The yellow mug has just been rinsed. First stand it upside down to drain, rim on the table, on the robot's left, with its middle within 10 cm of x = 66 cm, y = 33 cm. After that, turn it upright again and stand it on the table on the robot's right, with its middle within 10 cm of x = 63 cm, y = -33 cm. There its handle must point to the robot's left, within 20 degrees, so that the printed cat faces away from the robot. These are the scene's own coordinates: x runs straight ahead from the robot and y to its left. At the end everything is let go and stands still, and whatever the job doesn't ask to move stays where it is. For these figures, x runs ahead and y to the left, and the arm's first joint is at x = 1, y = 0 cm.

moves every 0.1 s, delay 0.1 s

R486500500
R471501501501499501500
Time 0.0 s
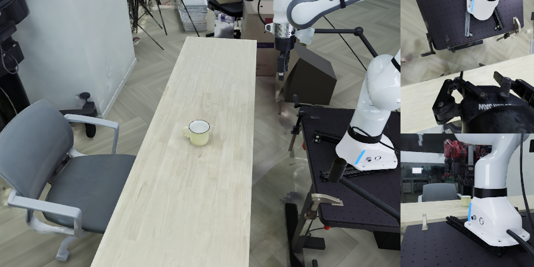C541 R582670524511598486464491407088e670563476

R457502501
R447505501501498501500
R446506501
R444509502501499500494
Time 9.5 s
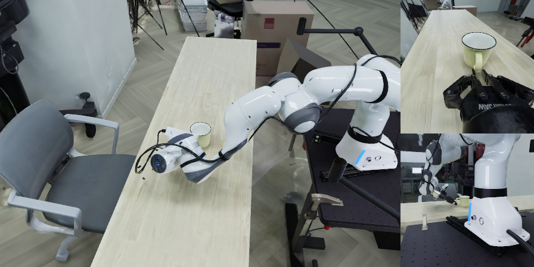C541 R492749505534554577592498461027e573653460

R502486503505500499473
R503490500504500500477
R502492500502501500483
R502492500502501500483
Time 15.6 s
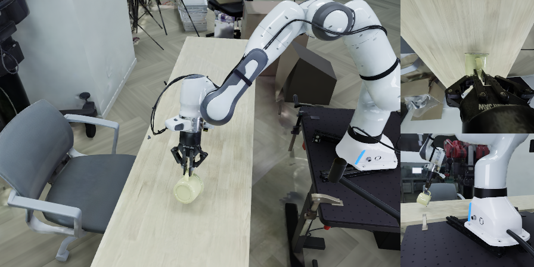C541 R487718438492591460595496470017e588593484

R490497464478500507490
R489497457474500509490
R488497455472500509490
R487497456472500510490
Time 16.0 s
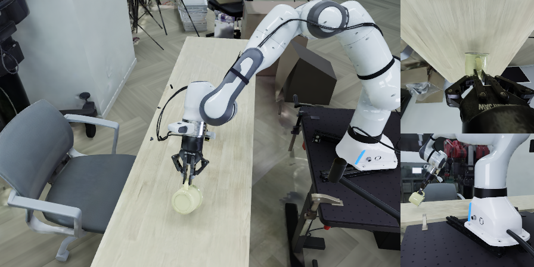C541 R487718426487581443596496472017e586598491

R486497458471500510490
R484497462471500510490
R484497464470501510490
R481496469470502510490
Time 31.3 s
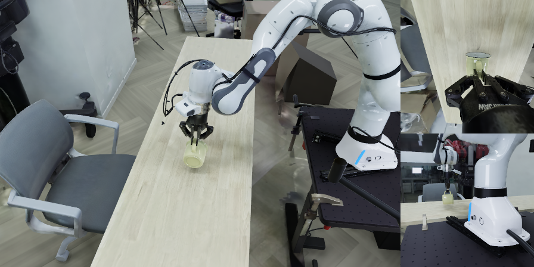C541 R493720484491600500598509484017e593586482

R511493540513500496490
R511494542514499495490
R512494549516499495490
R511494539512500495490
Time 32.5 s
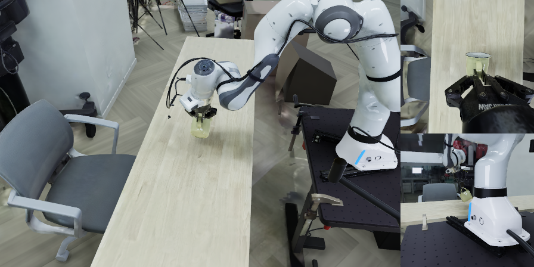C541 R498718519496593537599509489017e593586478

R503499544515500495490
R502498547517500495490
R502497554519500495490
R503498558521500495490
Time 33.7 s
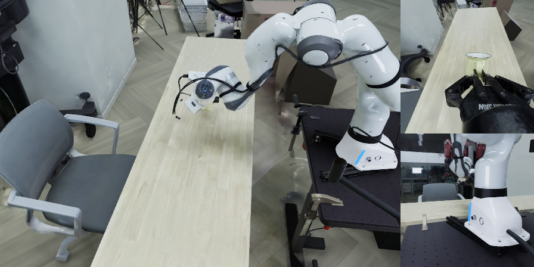C541 R503719558501565576600505494017e583600473

R497493544524500495490
R497492543526500495490
R497491544527499495490
R497491543526499495490
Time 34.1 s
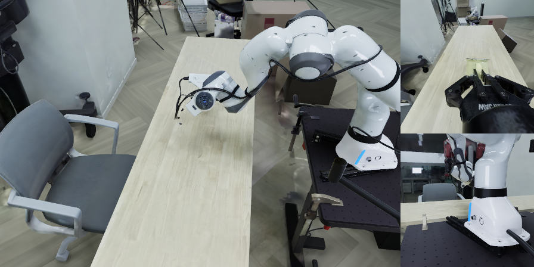C541 R504720569503550587600503495017e578608470

R496492539524499495490
R495491536522499496490
R494495525518499496490
R494499516514499497490
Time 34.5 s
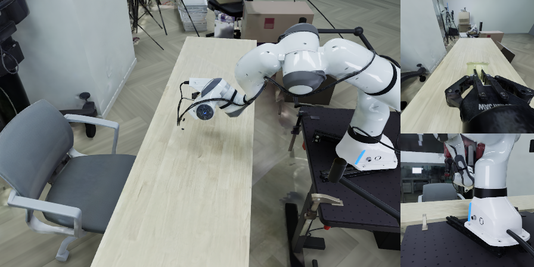C541 R505722578503535594600502496017e575619468

R494502504511500497490
R494502497509500498490
R495502491508500498490
R497503486507501498490
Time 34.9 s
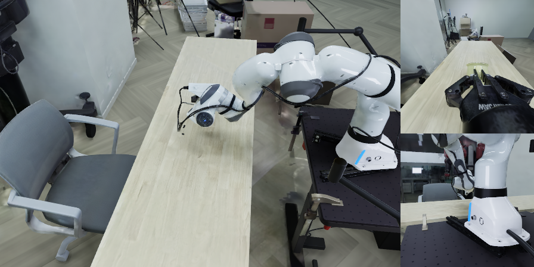C541 R504725578502530595600501498017e573625466

R499503483507502498490
R501506481505502498490
R502509479504502498490
R504512478503503498490
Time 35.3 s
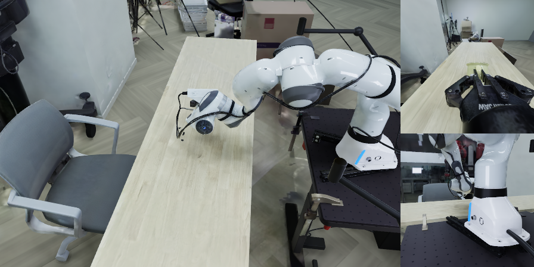C541 R503727572501527596600501499017e573626463

R506517476501503498490
R508521475499503498490
R509525475498503498490
R510525478497504499490
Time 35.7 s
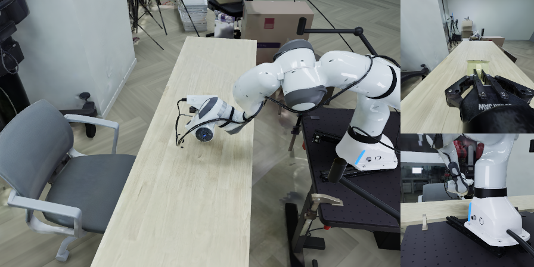C541 R502731564500528596600501500017e574627460

R511520485498504498490
R511519489498504498490
R511517493498504498490
R511517494498504498490
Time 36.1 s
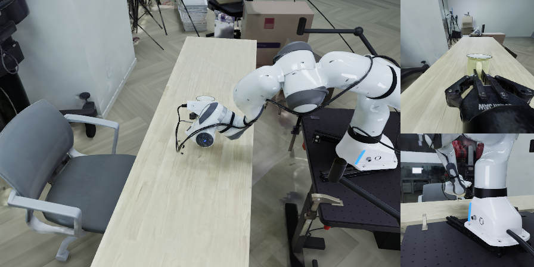C541 R502735558500531595600501500017e574628459

R511517495498504498490
R510515497499504498490
R510515498499504498490
R510515499499503498490
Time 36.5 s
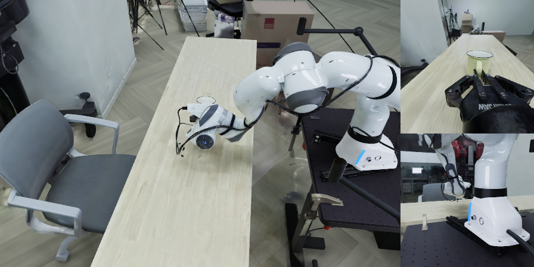C541 R503738556500533594600501500017e574628458

R509516499499503498490
R509516499499503498490
R508514501499503498490
R508512502500503498490
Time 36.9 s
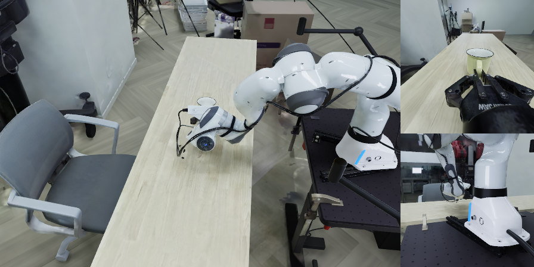C541 R503740554500534594600501500017e574629458

R507511503500503499490
R507510504500504499490e498506507
R507509504500503498490e498506507
R507509504500503498490
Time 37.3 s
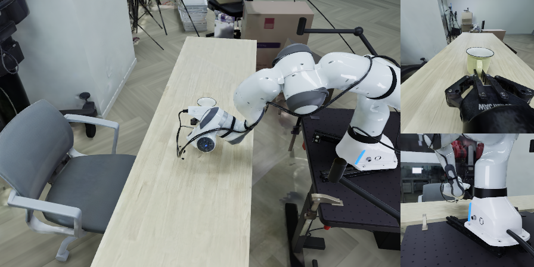C541 R503741554500534594600501500017e574629458

R507507505500503498490
R506505505500503498490
R503503503
R501501501
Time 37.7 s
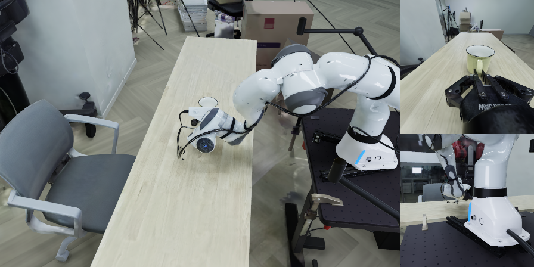C541 R505743555503534594600500497017e573630459

hold
hold
hold
hold
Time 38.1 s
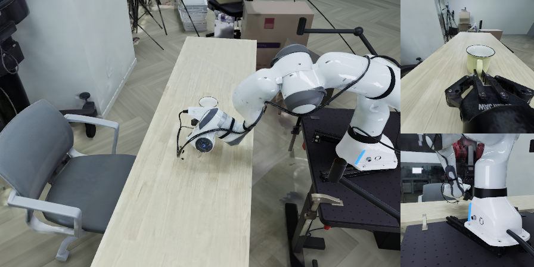C541 R505743555504534594600499496017e573631460

R500500499500500500536
R500500499500500500536
R500500499500500500536
R499498500501499500527
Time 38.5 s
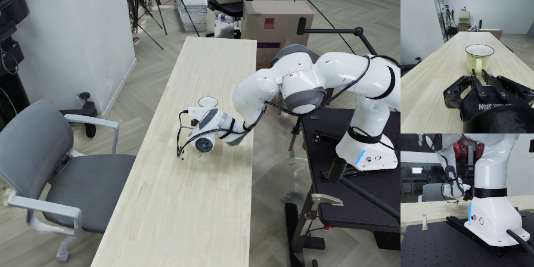C541 R505744555504535594600499496031e573631460

R498497501501499500517
R498496501501499500507
R498496501
R498497501
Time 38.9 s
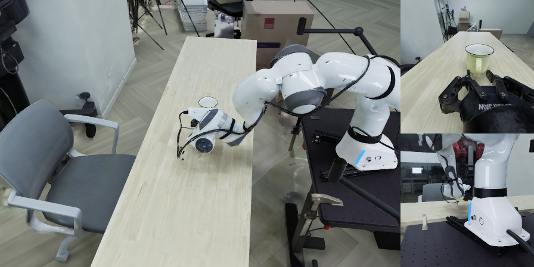C541 R505744555504535594600499496053e573631460

R498497501
R499497501
R499497501
R499497501
R499498500
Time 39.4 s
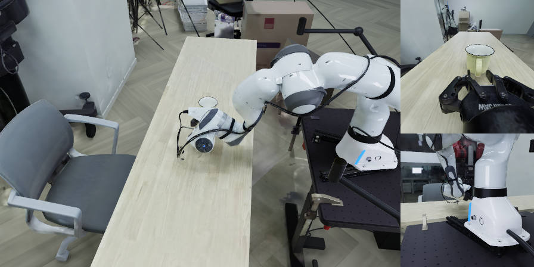C541 R505743555504535594600499496053e573631460

R499493491
R499487483
R500478476
R502469471
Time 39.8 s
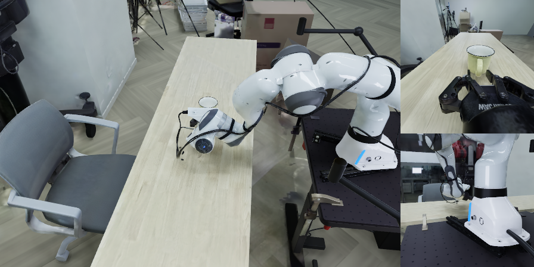C541 R504742553503534594600499497053e573630459

R505465472
R508463475
R510466481498502500500
R512469485497502500500
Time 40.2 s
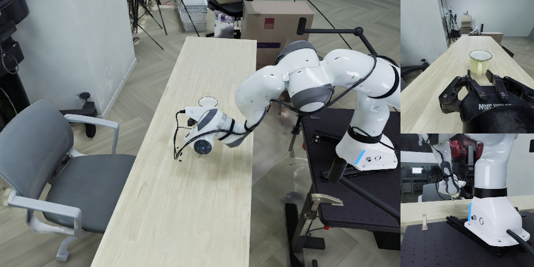C541 R502733546501532595600500499053e576624455

R512479490497502499500
R512488494497502499500
R512494497
R511498498
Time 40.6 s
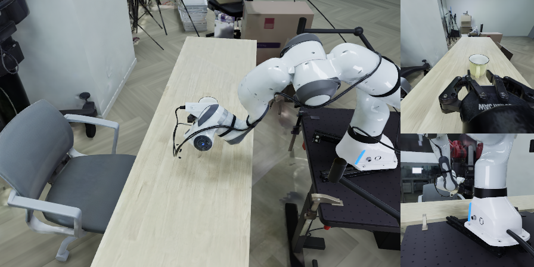C541 R502727543502533594600500498053e577618453

R509499498
R508499497
R506498497
R504498497
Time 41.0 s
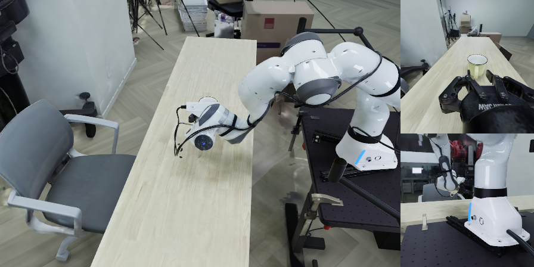C541 R504727543503533594600500497053e578617453

R503499497
R502501498
R501502499
R500503499
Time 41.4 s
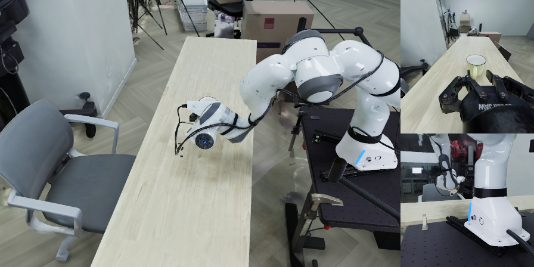C541 R505726543503534594600499497053e578616453

R499503500
R499503500
R499502501
R499502501
R499502501
R498502501
R498502501
R498502501
R498502501
R498502501
R498502501
R498501501
R498501501
R498501500
R498501500
hold
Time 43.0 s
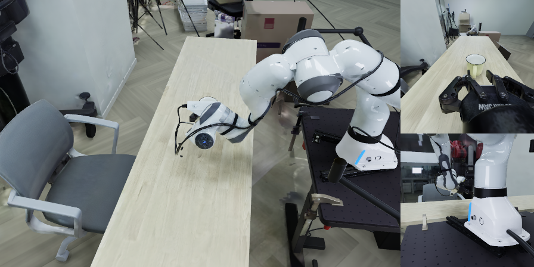C541 R505726543504535594600499496053e578616453

hold
hold
hold
hold
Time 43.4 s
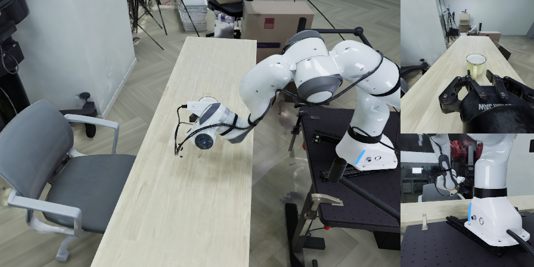C541 R505727543503535594600499497053e578616453

hold
hold
hold
hold
